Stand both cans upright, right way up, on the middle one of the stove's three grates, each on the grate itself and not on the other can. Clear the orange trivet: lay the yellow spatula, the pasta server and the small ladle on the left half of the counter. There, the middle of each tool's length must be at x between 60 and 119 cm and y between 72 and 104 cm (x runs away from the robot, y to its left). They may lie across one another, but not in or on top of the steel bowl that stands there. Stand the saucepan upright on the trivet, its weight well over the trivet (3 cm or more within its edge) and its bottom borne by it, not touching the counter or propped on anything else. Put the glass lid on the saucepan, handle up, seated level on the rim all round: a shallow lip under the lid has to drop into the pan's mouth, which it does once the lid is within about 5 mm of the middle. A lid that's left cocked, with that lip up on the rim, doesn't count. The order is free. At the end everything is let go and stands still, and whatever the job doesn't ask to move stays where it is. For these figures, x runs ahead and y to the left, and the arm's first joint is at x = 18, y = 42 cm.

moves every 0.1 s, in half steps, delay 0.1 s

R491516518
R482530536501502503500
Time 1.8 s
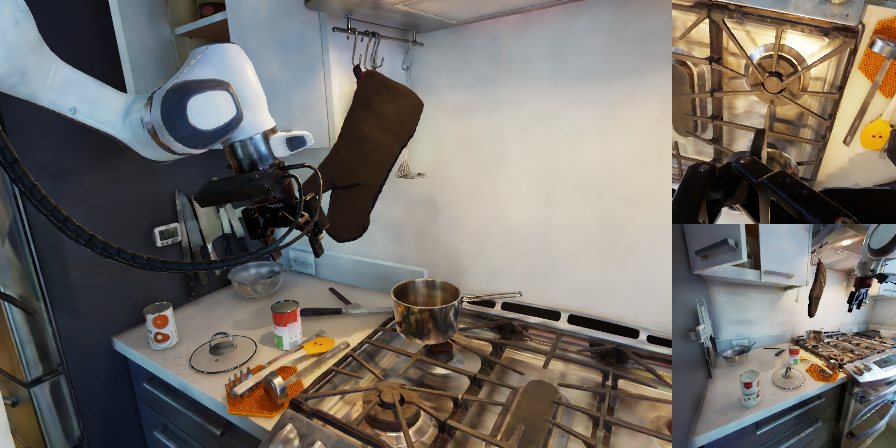C515 R480561410524597510414517549088e381473322

R473548558
R468558573504504506500
R464564580504504506500
R468564582505504507500
R471562584504506506500
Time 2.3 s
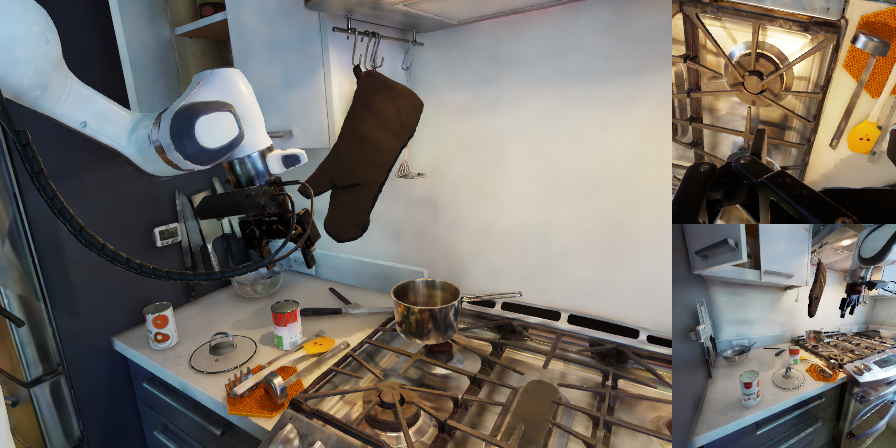C515 R474571421522597509414515549088e386472328

R473560585505506507500
R480542571504506506500
R483540574504506506500
R485540580504506506500
R481546587505506507500
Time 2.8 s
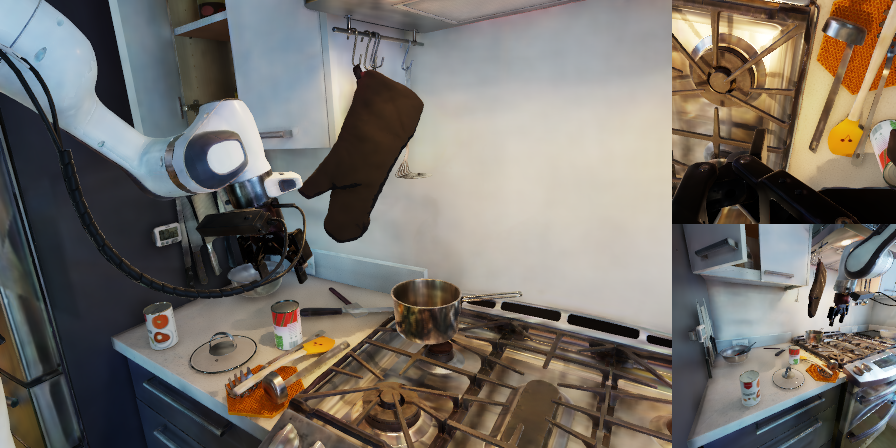C515 R469581432519598509414512550088e392471337

R485540575504504504500
R486542578504506506500
R487544580504506506500
R484548590504506506500
R488540577504504504500
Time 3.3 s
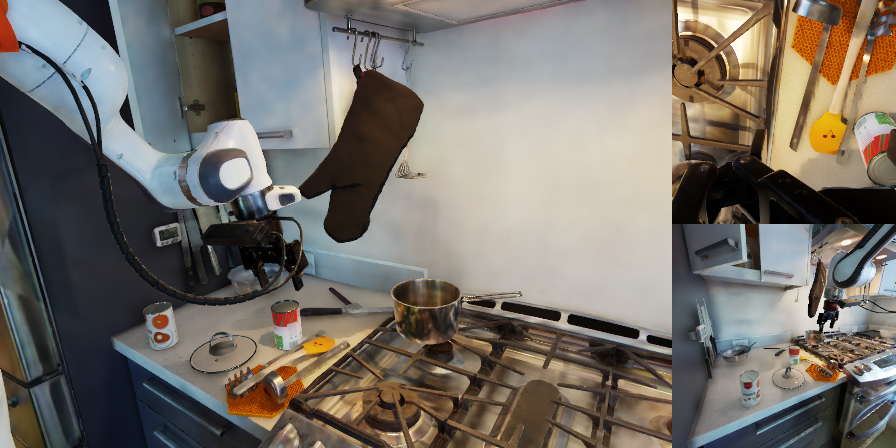C515 R465589444516598509415509551088e398473347

R489542580504506504500
R489544584504506504500
R488548590504506506500
R492538579504504504500
R493542581503504504500
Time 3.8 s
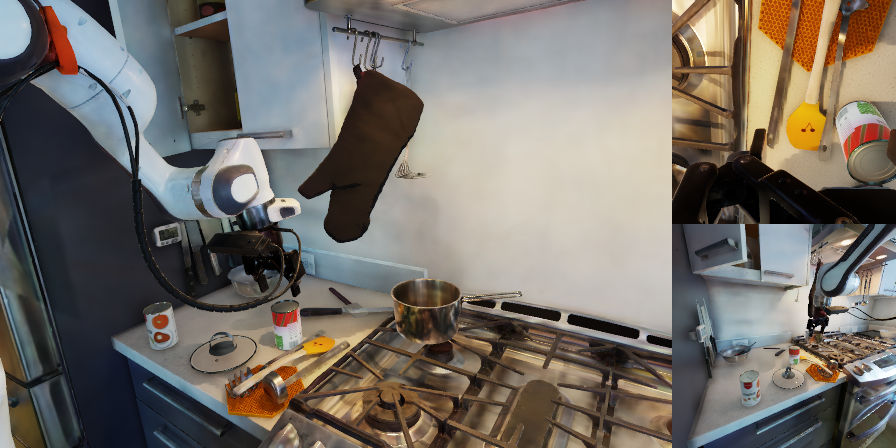C515 R462597455513599510415506552088e404475356

R494544584503506504500
R492548592503506504500
R496538579503504504500
R498538580
R501536574504504502500
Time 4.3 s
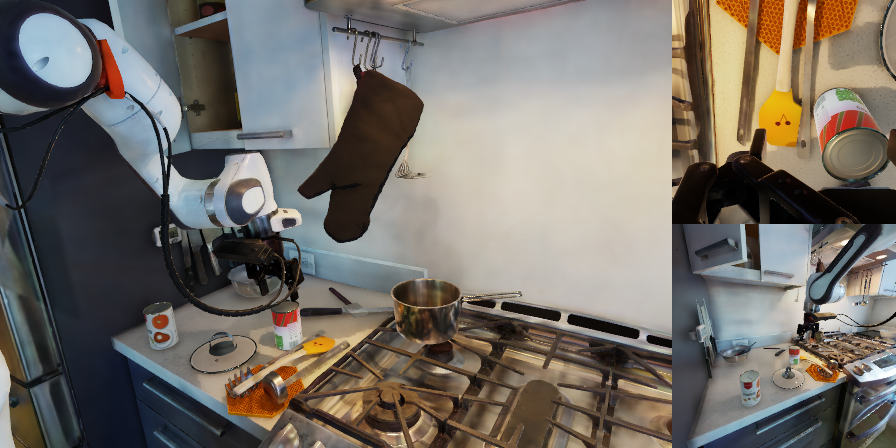C515 R459605468510599510416503553088e410481368

R502532572
R501530565502504501500
R501526556
R503520548
R504516542
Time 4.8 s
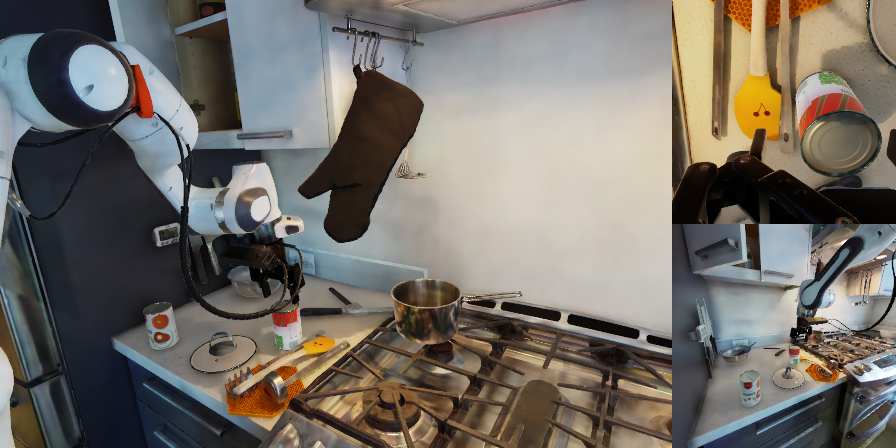C515 R458611476508599511416501554088e414486375

R504512536500504500500
R503510530
R502508528
R500508527
R499506524
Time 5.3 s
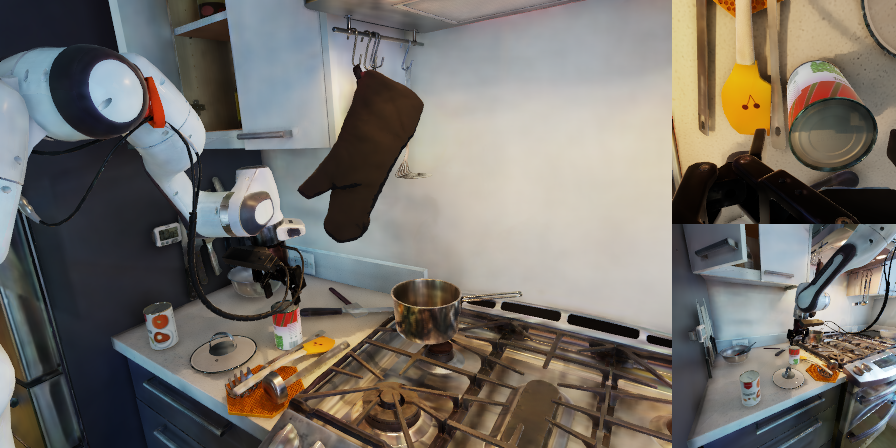C515 R458613481508599512416500555088e415489379

R502504519
R503502513
R503500508
R504498506
R502498505
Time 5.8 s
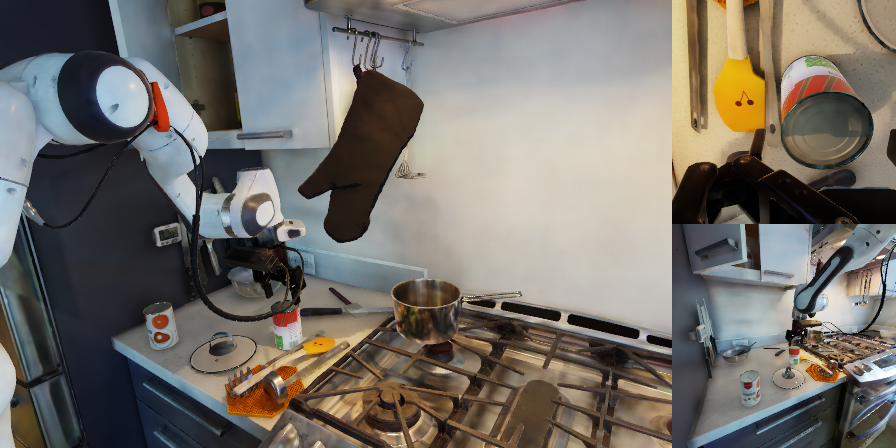C515 R457614483507599512416500555088e416490380

R502498505
R503498504
hold
hold
hold
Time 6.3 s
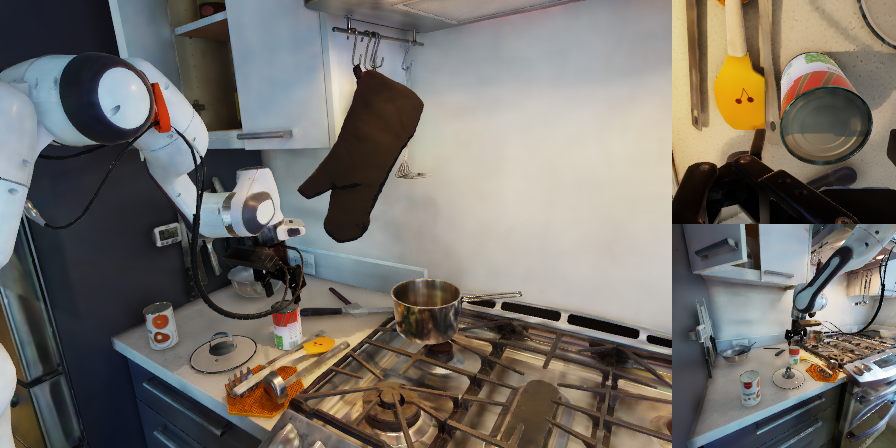C515 R458614484508599511417501556088e416490380

hold
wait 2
R498506499
R498512499
R498518499
R497520501
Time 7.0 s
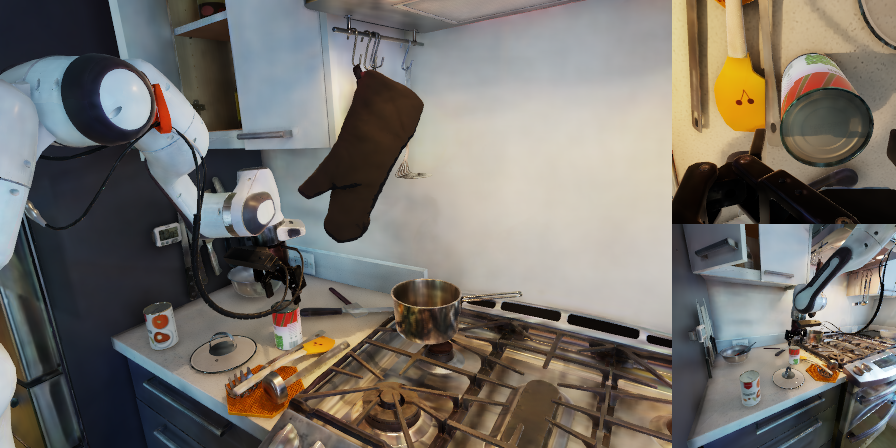C515 R458614484508599510417501556088e416491381

R499520502
R500520504
R499520506
R500520509
R502520510507500499500
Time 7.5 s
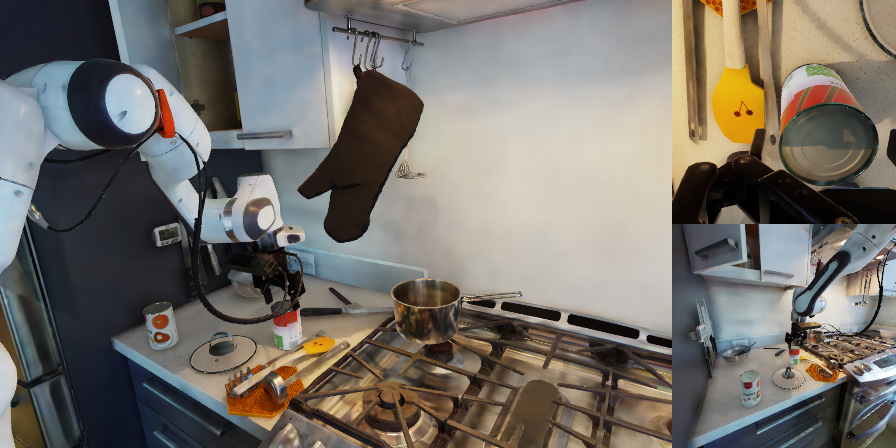C515 R456619483507599508417502556088e416492382

R504520513507500499500
R505520512507500499500
R505522512507500499500
R505522512507500499500
R507522513505500498500
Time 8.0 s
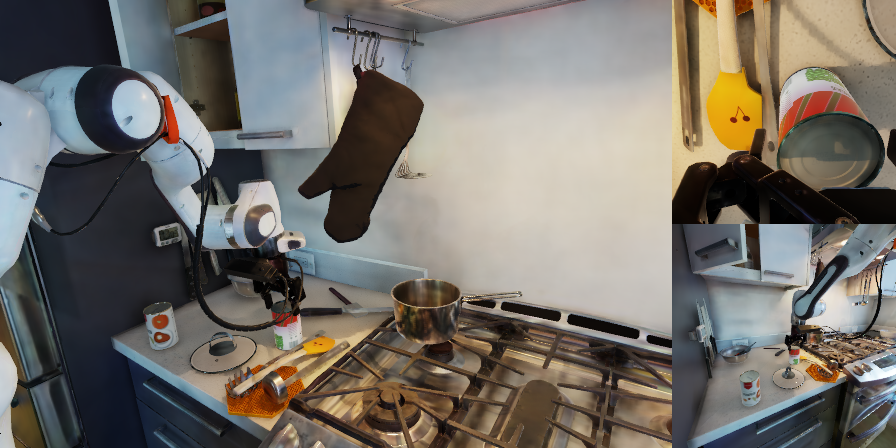C515 R456622483507599509417501556088e417494384

R507520513505500498500
R506514514505500498500
R504508513508500497500
R504504513508500497500
R504500511505500498500
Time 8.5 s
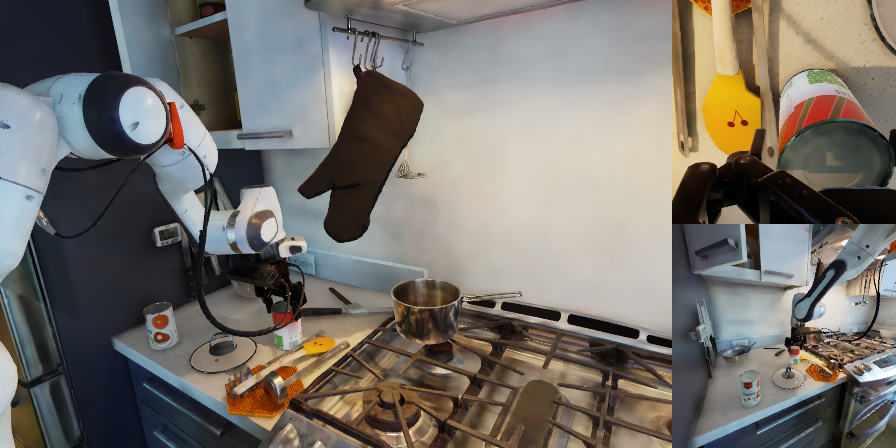C515 R457625483507599509417501556088e418495385

R503500508505500498500
R503500508505500498500
R504500506
hold
hold
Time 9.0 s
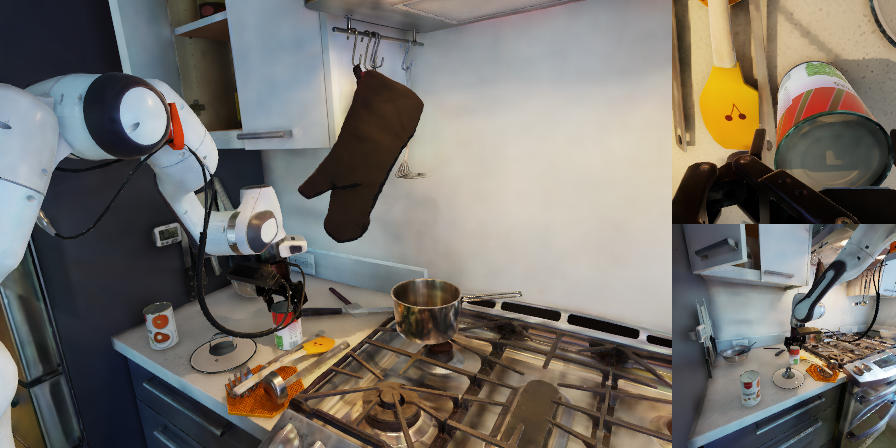C515 R457625485508599511417500556088e418496385

hold
R497500496
R497500496
R497500496
R498500495
R498500495
R499498497
hold
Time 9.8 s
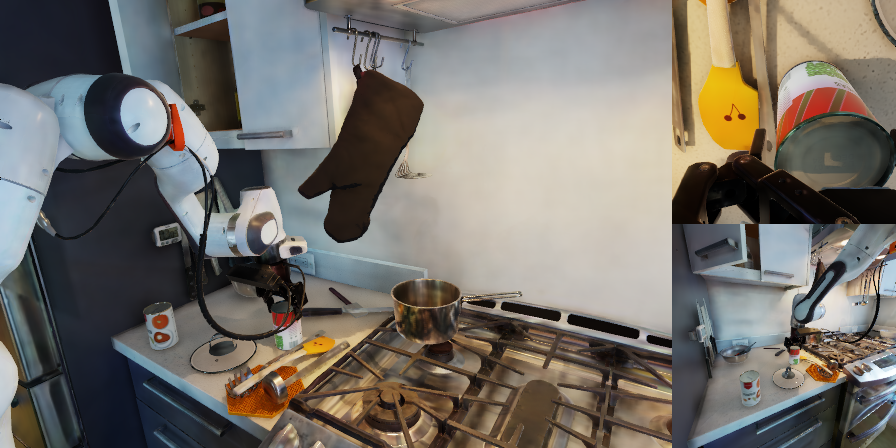C515 R457625485508599511417500556088e418496385

R499496497
R499496497
hold
hold
hold
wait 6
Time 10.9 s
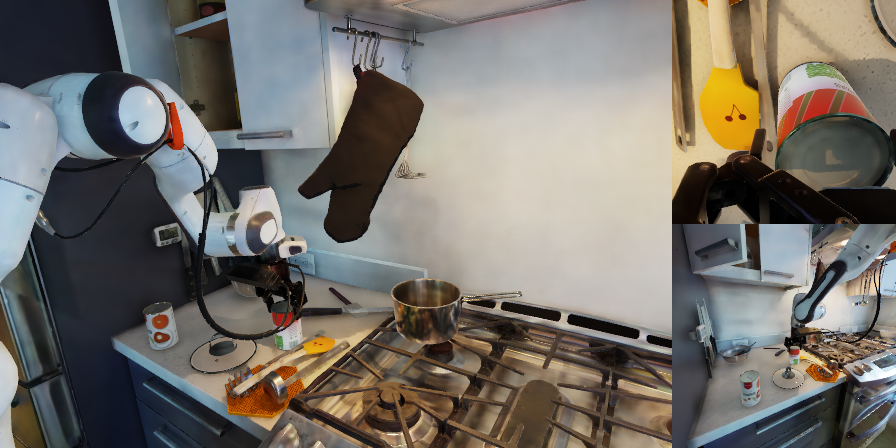C515 R457625484508599511417500556088e418495385

hold
R501502503500500500460
R501500503500500500460
R501500503500500500460
R501500503500500500460
R501502503500500500460
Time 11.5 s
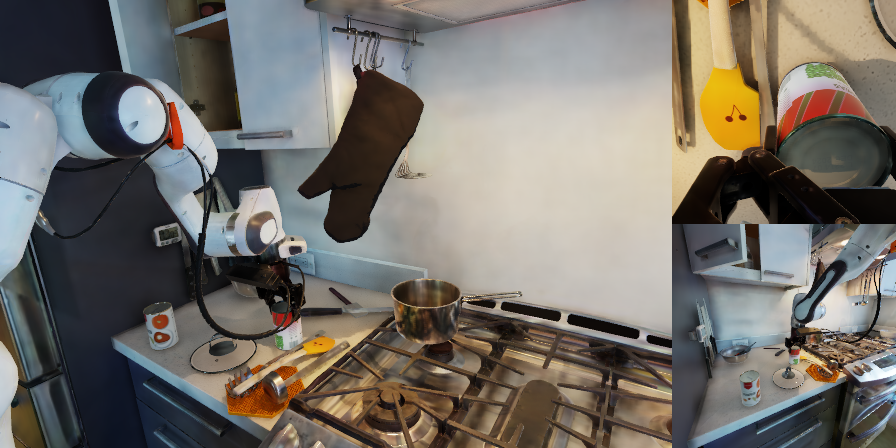C515 R457625484508599511417500556074e418495385

R501500503500500500460
R501500503500500500460
R501500503
R501500503
R501500503
R501500503
R501476503
R501452503
R500408500
R500368500
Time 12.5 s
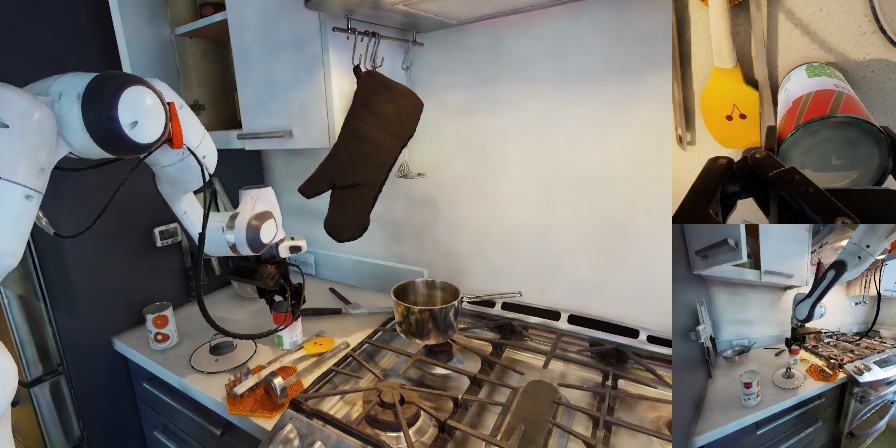C515 R458623485508599512417500556074e417493383

R501350467
R501350436499502502490
R502392407498502504490
R502436385498504504490
R500472375
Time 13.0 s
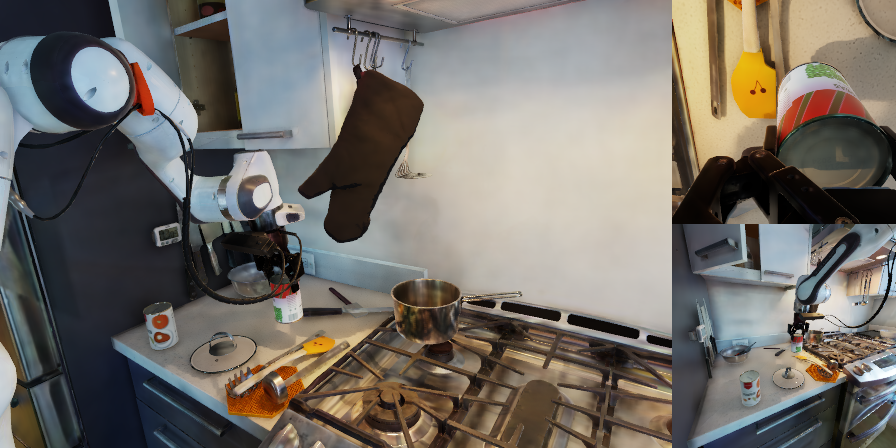C515 R460603479509599512419501559074e413485374

R496488402
R498490410502500501490
R501484413504502500490
R505482406
R505478424
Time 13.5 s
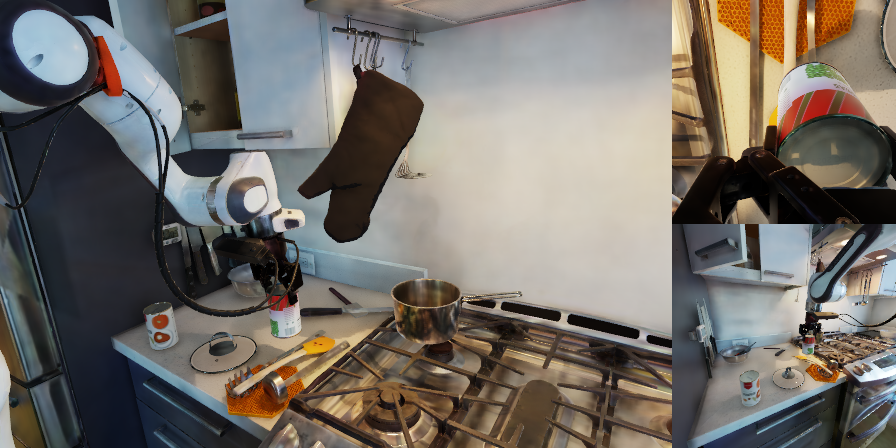C515 R460604460508599509422501562074e409479364

R505478420505500498490
R505478418505502498490
R506480407
R505478427
R509478424505500498490
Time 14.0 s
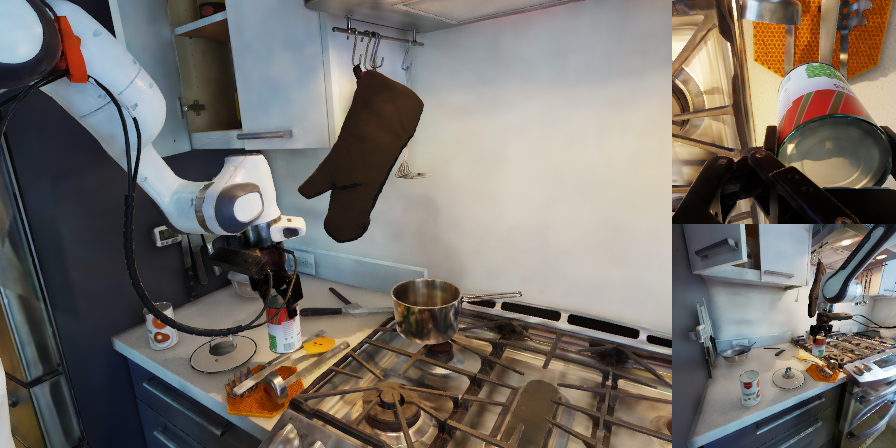C515 R462604445508599508424501565074e405475355

R513478421505502498490
R517480412505502498490
R515478429505500498490
R521478428506502496490
R526478426506502496490
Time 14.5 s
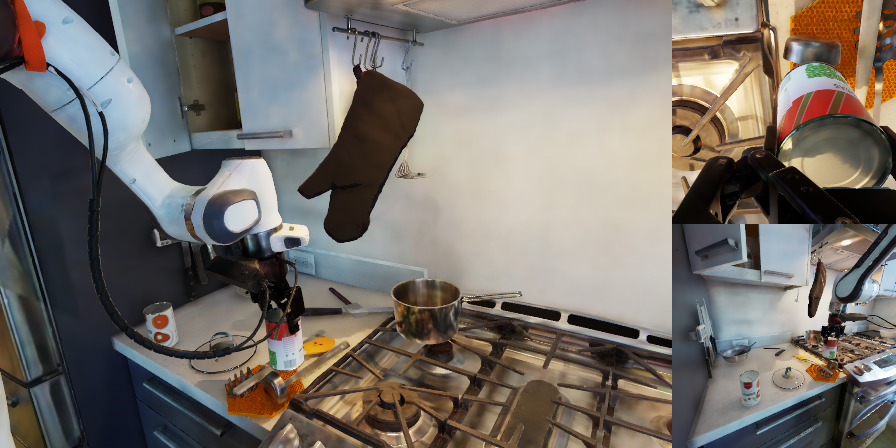C515 R465604431508599507427501568074e401473348

R532480418506502496490
R526480435506500496490
R534480437506502496490
R540482437506502496490
R548482430506504496490
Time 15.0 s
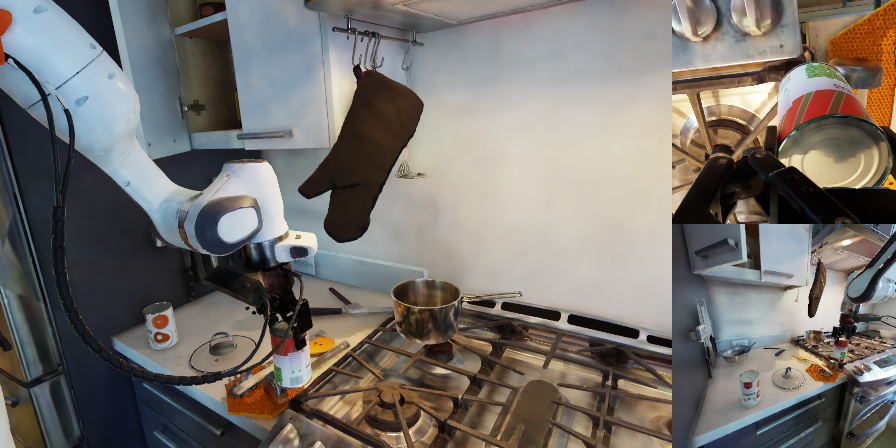C515 R470605418509599507429501571074e399472343

R541482445506502496490
R549482446506502496490
R555482447506502496490
R564484443504504496490
R555484456504502496490
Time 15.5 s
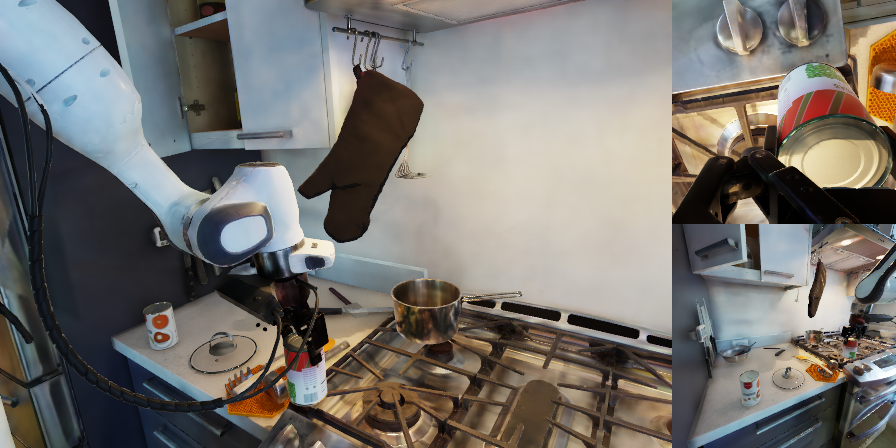C515 R479605405509599507434500575074e400472340

R561486459504502496490
R571486462504502497490
R584488457504504497490
R575490471
R585492473502502496490
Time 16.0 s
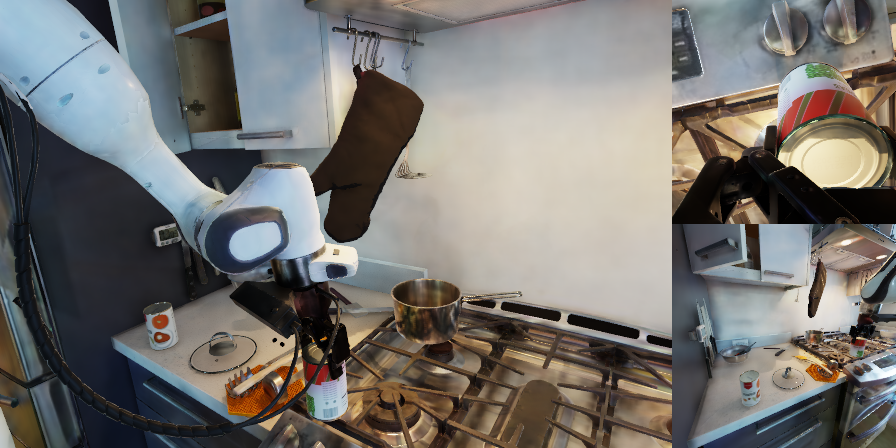C515 R487605396510599508437500578074e401472339

R591494479502502496490
R604494476502504496490
R589494484
R594496482501502498490
R598496482501502498490
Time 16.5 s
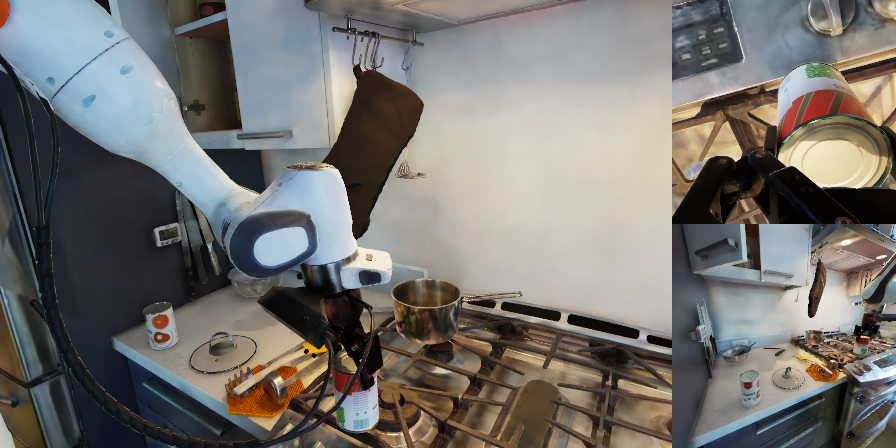C515 R500605389511599507441500581074e407473342

R607496478501504498490
R591494483
R592494481500502500490
R595496480502502501490
R601494477501502503490
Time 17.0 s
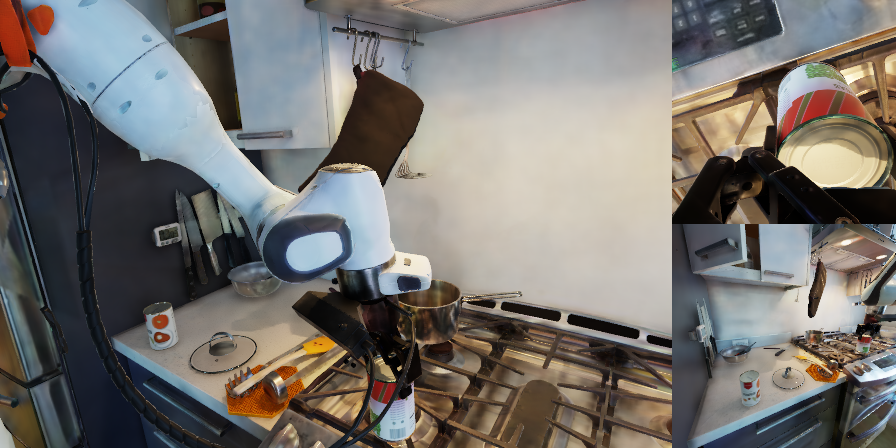C515 R514606384513599507445501584074e415475346

R585494482
R589494479501502503490
R593496479501502503490
R601496477501504503490
R585496482
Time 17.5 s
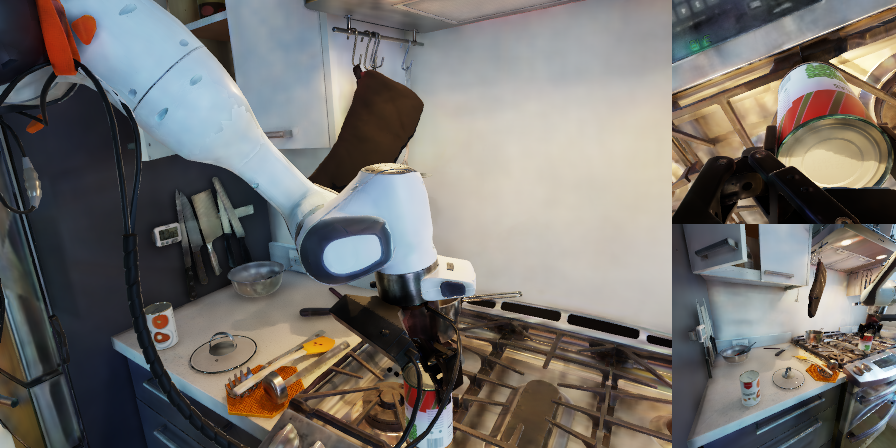C515 R529607378513599506450501587074e424480350

R588496481501502503490
R592498481501502503490
R601496477501502503490
R585496482
R589498479504500502490
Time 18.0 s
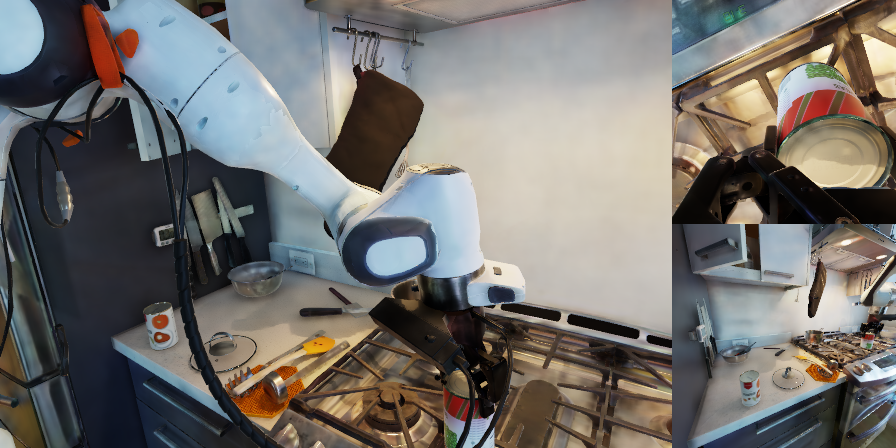C515 R543607373513599505454502589074e432485352

R593498479504502502490
R598498478504502502490
R582496483
R578500488503500504490
R570502490
